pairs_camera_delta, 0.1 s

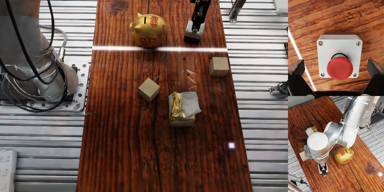R 223 -305 917, 1 38 92, -27 89 -37, 93. Camera 803, 0 -38 -92

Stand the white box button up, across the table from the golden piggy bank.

position x=-2 y=+11 z=+18 rotation rx=-0.2 ry=-0.4 rz=+0.1 grip=+1
